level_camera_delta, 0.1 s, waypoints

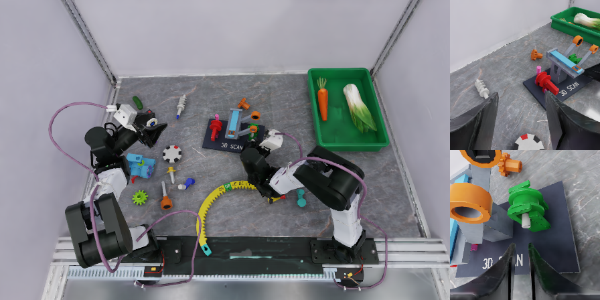R 53 891 516, 5 24 97, 85 50 -16, 13. L -240 718 506, 69 -5 72, 72 2 -69, 54. Camera 948, -4 88 48, 100 4 0

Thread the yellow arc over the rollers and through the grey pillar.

R505487483500502500499 L521524517481504505501
